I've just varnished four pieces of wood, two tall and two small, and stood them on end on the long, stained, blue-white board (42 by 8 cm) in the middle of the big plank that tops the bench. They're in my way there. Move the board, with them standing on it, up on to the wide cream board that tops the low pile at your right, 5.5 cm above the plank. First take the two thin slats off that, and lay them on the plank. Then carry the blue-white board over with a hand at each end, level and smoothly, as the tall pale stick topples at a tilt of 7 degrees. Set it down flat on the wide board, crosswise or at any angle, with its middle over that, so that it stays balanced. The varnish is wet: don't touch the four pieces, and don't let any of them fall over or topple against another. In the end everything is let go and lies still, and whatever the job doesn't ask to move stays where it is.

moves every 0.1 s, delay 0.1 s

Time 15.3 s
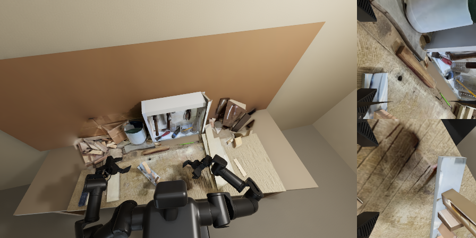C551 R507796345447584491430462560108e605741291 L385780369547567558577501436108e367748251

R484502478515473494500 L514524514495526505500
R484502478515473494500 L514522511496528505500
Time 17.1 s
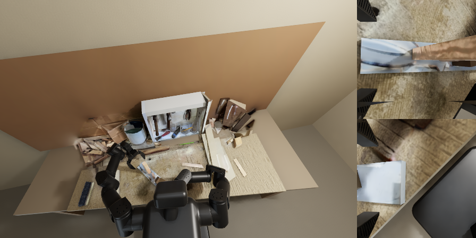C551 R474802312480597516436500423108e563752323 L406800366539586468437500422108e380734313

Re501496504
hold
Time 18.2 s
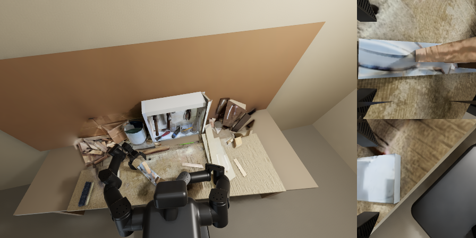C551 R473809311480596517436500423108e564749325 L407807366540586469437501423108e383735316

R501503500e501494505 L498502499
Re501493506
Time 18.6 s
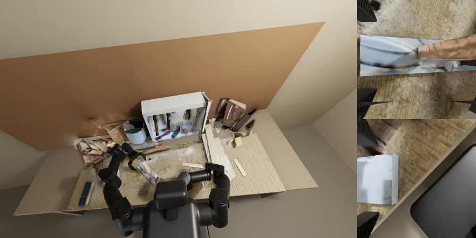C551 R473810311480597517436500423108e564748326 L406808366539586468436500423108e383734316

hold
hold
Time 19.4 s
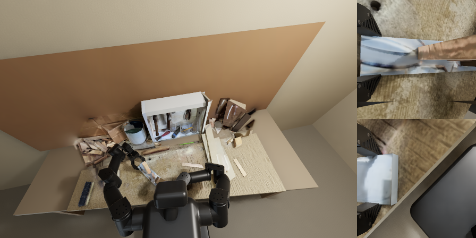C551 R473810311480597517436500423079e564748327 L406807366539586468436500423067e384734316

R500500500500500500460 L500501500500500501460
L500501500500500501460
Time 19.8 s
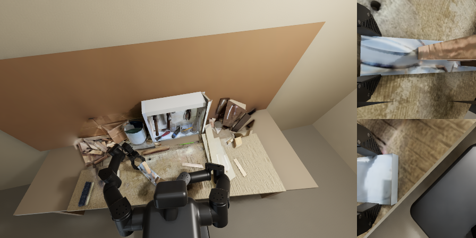C551 R473810311480597517436500423079e564748327 L406807366539587468436500423067e383734316

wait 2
R500499500 L500499500
R500498500
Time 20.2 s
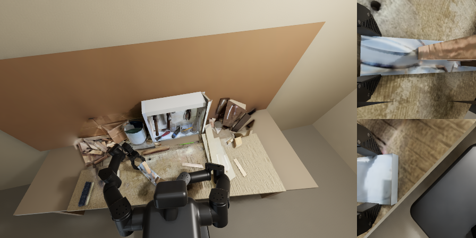C551 R473810311480597517436500423079e564748327 L406807366539587468436500423067e383734316

R500495500 L500496500
R499493500e500486512 L500494500
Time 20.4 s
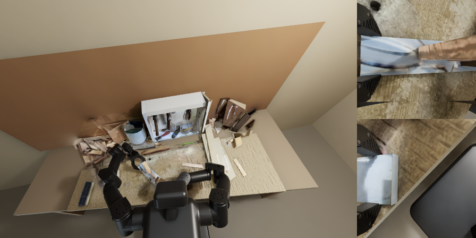C551 R473810311481597516436500423079e564747327 L407807366538587468436500423067e383734316

R500492501e501482514 L500491500
R502491503 L501490501e493488501
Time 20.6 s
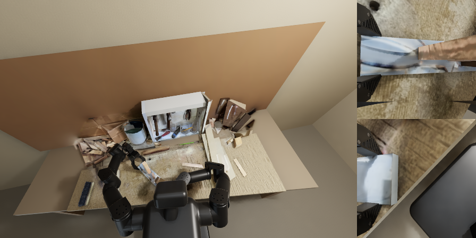C551 R473808311481597516436500423079e564745329 L407807366538587468436499423067e382733316

R507491504 L507490502e494486502
R510491504 L510490502
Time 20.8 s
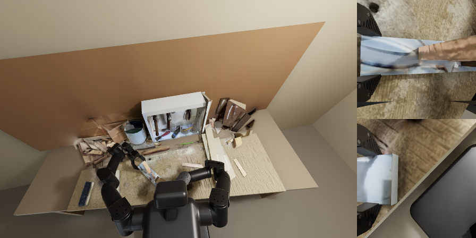C551 R474807311481597516436500423079e565743330 L407805366538587468437500423067e381731315

R515492504e517481505 L515491503
R518494505e519479505 L517492503
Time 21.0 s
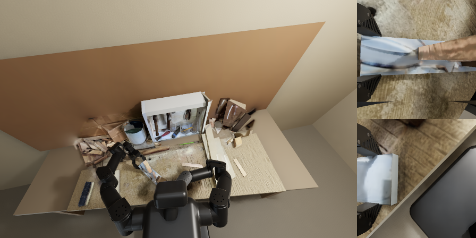C551 R477806312480597516436500423079e567741331 L410804367538587468437499423067e380729315

R522495507501499500490 L521494503
R524496506 L522495503500499499490
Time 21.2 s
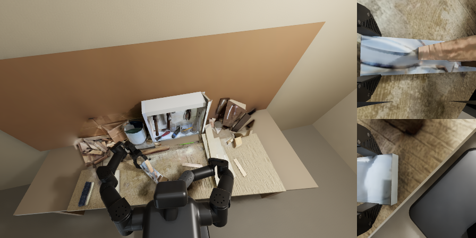C551 R480805313480597516436500423079e571737332 L413803367538587468437499422067e380729315

R526496506 L524494503
R526496506501499500490 L526494504e501491505
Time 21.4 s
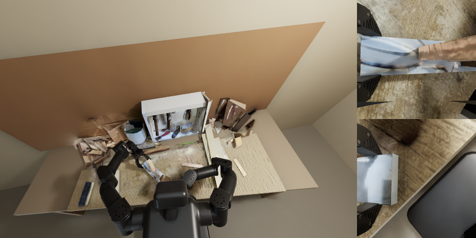C551 R485804314480597516437500422079e576735330 L418802368539586468437499422067e380729316

R528495507 L527494505e502491506
R529494506 L527493503
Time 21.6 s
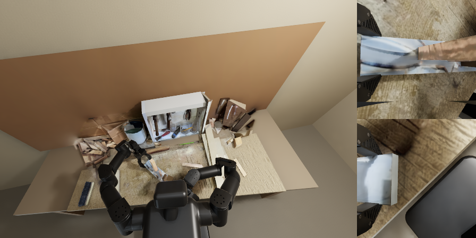C551 R491803315480597516437500422079e582732329 L423802369539587469438500422067e380727317

R530494505500499500490 L529492502500499500490
R531494506 L529492502
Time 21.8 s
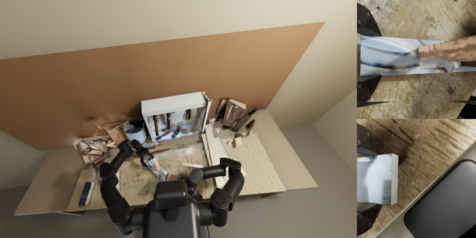C551 R497803316480597516438500422079e588729326 L429801370539587469438499421067e381727318

R531494506 L530492503
R532494506501499500490 L531492504
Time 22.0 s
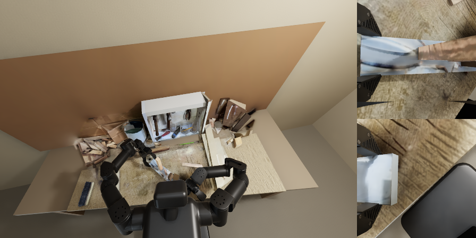C551 R503802317480597515438500421079e593725323 L434800371539587469439499421067e382726319

R532493506 L530491503501500499490
R532493506 L531491502
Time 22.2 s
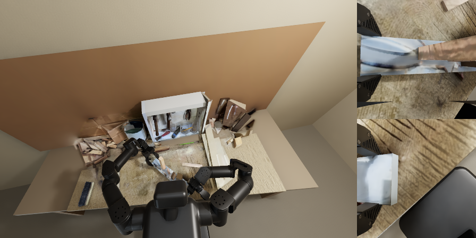C551 R509801319480597516439500421079e599722318 L440799372539587469439499421067e384726320

R531493505500499500490 L530491502500500499490
R531493504 L530491502
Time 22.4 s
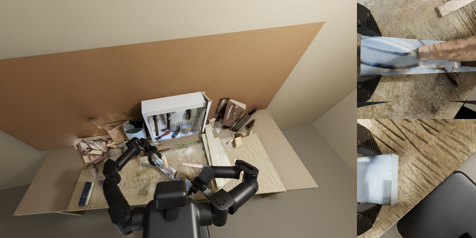C551 R515800320480597515439500420079e604718313 L446798372540587469440499420067e386726322

R531493504 L530490501501500499490
R531493503501499500490 L530490501
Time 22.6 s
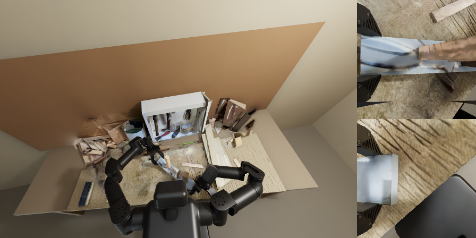C551 R522798321480597515440500420079e608714308 L452797373540587470440499420067e388726323

R530493503 L530490501500500499490
R530493503 L529490500
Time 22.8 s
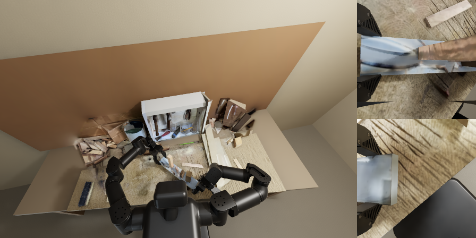C551 R528797322479597515440500420079e612710303 L458796373540587470441499420067e390725325

R529493503 L528490500500499499490
R528494503500499500490 L527490500
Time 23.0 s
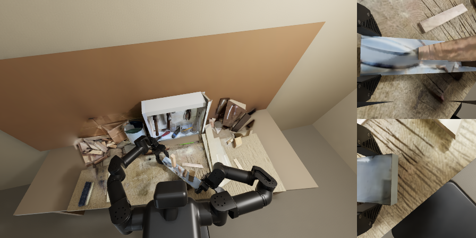C551 R533796322479597515441500419079e615707297 L463795374540587470441499419067e393725326

R526494503 L526491500
R525494502 L525491500
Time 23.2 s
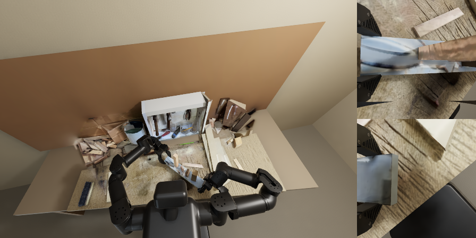C551 R539795323479597515441500419079e617704291 L468794374540587470442499419067e395725327

R524495501 L524491500
R523495502 L523491500
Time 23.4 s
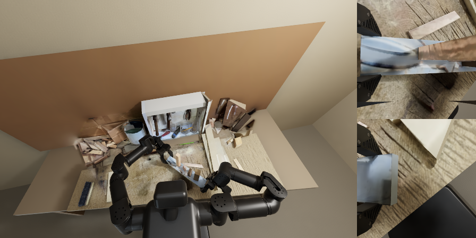C551 R544794324479597515442500419079e618701286 L473793374540587471442499419067e397725329

R521496502501500499490 L521492499500500499490
R520497502 L520492499e509504502
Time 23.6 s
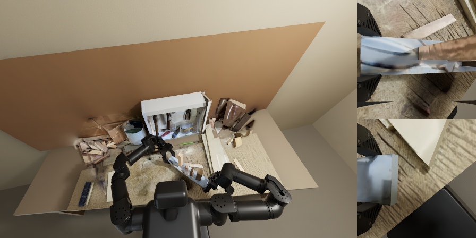C551 R548793324479597515442499419079e619699281 L477793374540587471442499419067e400724330

R518497502e500484482 L518493499e509504502
R516498501500499500490e499483484 L516495499
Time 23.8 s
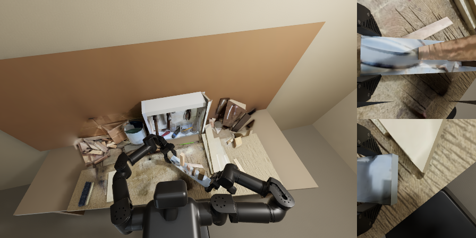C551 R552793324479597515442500419079e619696277 L482791375540587471442500419067e402725331

R514499501 L514497499
R513499500 L513497498
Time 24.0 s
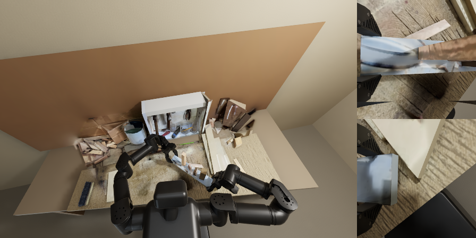C551 R555793325479597515442500418079e619694274 L484791375540587471442500418067e404725331

R510500499 L510497498
R507500499 L508497498
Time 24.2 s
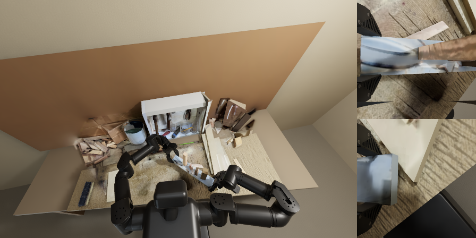C551 R557792325479597515443500418079e619692272 L486791375540587471443500418067e405725332

R505500499 L506497498
R503500500 L504497499
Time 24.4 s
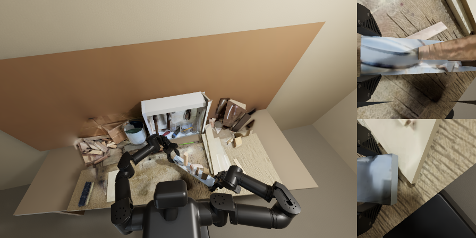C551 R558792325479597515443500418079e619692271 L487791375540587471442500418067e406725332

L502497499
L501497499
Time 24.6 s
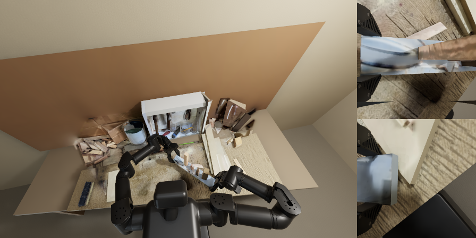C551 R559792325479597515443500418079e619691270 L488791375540587471442500418067e407725332

L501497499
L501497499
L501497499
L501497499
L501498499
L501498499
L501498499
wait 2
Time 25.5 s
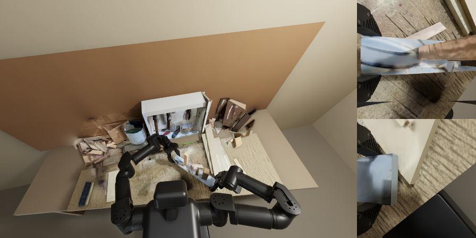C551 R559793325479597515443500418079e619691270 L488791375541587471442500418067e407725332

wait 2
R502500501 L501500499500499500490
R504500501 L502500498
R507500503500498500490 L504500498500498500490
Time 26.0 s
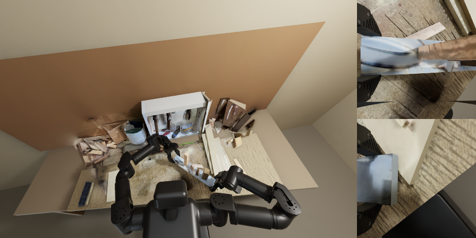C551 R559793325479597514443500418079e619691270 L488791375541587471442500418067e406725332

R510500505 L506501498500497500490
R513500505500497500490 L507501496500496500490
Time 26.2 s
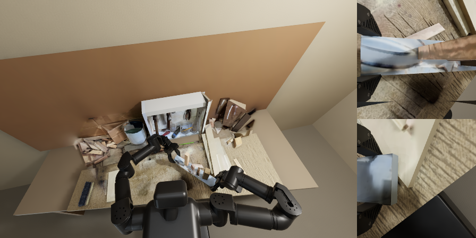C551 R561792326479597514444500417079e619690269 L489790374541587472444500417067e406725332

R516500506500496500490 L508501495500495500490
R519501507500495500490 L510502494500494500490
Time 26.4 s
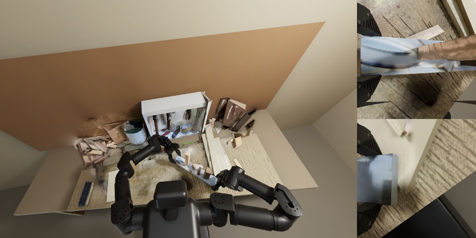C551 R564792327478597514447500415079e619689268 L490790374542587473446500416067e406725332

R521501507500495500490 L512502493500494500490
R523501508500494500490 L513502492500493500490
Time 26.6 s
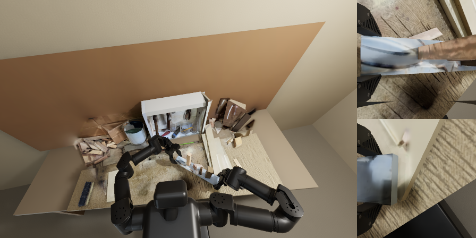C551 R568792329478597513450500413079e618688266 L493790373543587475449500414067e405725331

R524501509500494501490e497485498 L514502491500493500490
R525501510500493501490e497485501 L516502490499492500490
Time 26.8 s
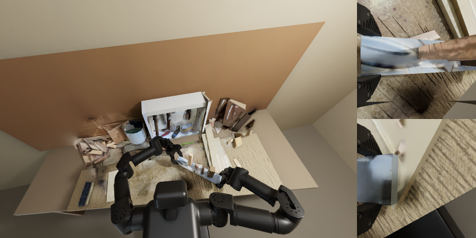C551 R573792331477597512454501411079e618685265 L495790371544587477453501411067e404726331

R528501510499493500490 L518502490499492500490
R529501511499493500490 L519501489500492500490
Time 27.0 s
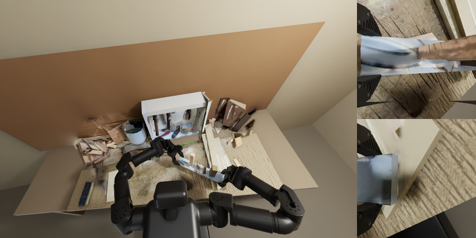C551 R578792334476597511459500409079e617683265 L499790370546587479458500409067e404726331

R528501512500492500490 L519501490500491500490
R529501513500492500490 L520501489500491500490
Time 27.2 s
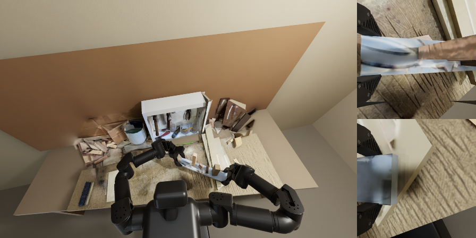C551 R584792337476597509464500407079e617682266 L503790368547587482464500407067e405727331

R529502513500492500490 L520502489500491500490
R528501514500492500490 L520502489500491500490e511514497
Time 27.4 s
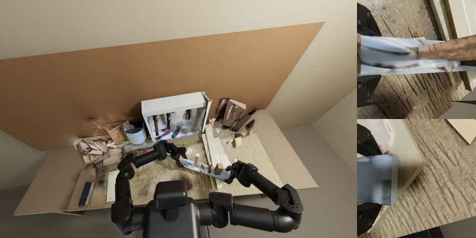C551 R590792339476597508470500405079e617682267 L507790366548586485469500405067e406729331

R528501513500492501490e501501513 L521501489500491500490e514515497
R527501515500492501490e501502515 L522501490500491500490
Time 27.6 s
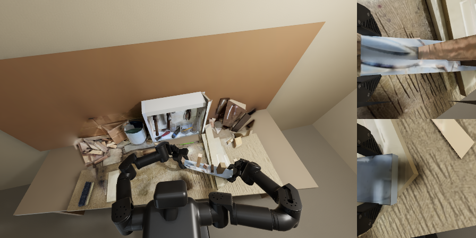C551 R595792342475597506476500403079e617683269 L511790364549586488475500403067e408731330

R527501515500492500490 L521501490500491501490
R525502514500493500490 L521502490500491501490
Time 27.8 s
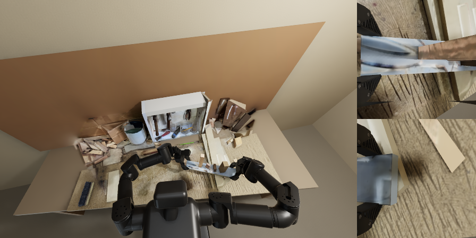C551 R601792345475597505482500402079e618683271 L516790362549587491481500402067e412733330

R524501514500493500490 L521501490500492500490
R522500514500493501490 L519502491500492500490
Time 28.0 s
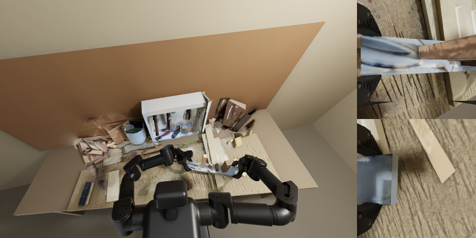C551 R608792349475597503489500401079e618686274 L521790359549587494488500401067e416736330

R520500513500493501490 L519501492500492500490
R519501512500494500490 L518501492500493500490
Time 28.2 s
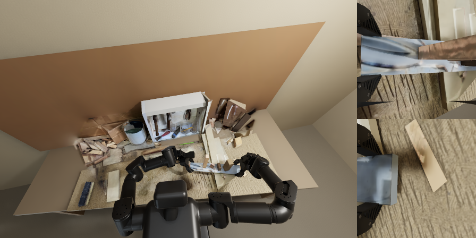C551 R611792351475597502493500400079e618689276 L524790358550587496492500400067e419738329

R517501512500494500490 L517501493500493500490
R514501510500495501490 L515502494500494500490
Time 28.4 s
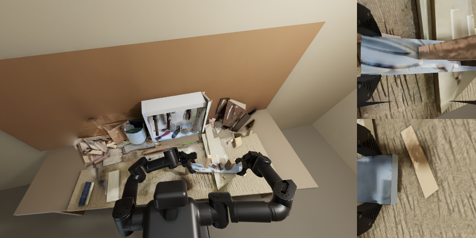C551 R615792353475597500498500400079e619691279 L528790356550587498497500400067e423740329

R513501509500496501490 L513502495500495500490
R510502508501497500490 L510504496501496500490e509503498
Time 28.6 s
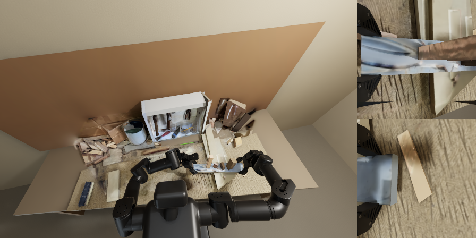C551 R618793355475597499501499400079e619694281 L531790355550587500500499400067e426742328

R508503508501497500490 L509506497501496500490e507502498
R504504506 L505507499
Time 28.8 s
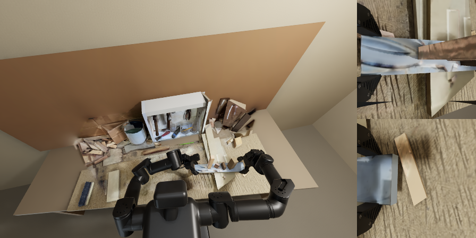C551 R620793356475597499504500400079e619696283 L533791354551586501503500400067e428743327

R502504504 L503508500500498500490
R500504502500500500490 L501508500
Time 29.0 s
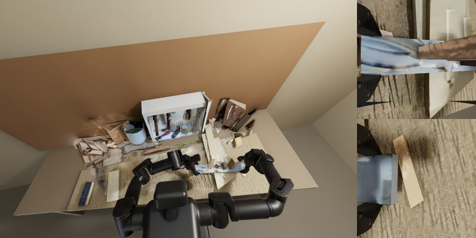C551 R621794357475597499505500400079e618698284 L534792353551586502504500400067e429743327

R499504502 L501509501
R498504502 L500508502e496496503
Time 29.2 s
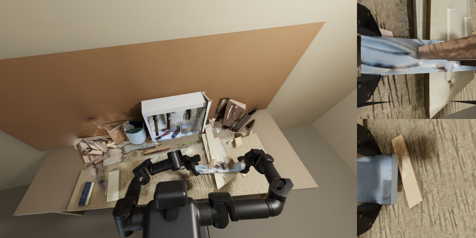C551 R621795357475597498505499400079e618698284 L534793353551586502505500400067e429744327

R498504502 L499508502e494495504
R497504502 L498506503
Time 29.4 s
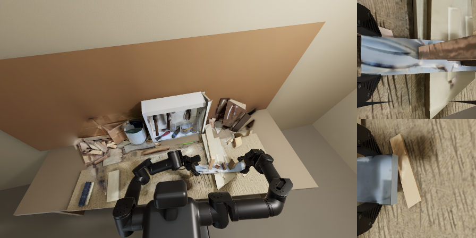C551 R622795357476597498505499400079e618698284 L535794353551586502505499400067e429743327

R497503502 L498505502
R497502502 L498504502
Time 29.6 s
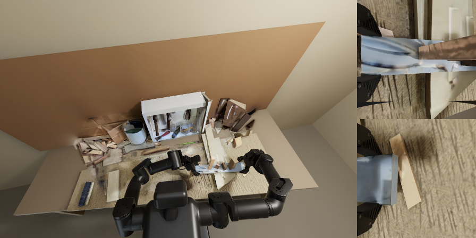C551 R622796357476597498505500400079e618699284 L535795353551586502505500400067e428743327

R498501502 L499503502e496498502
R498501502 L499503502
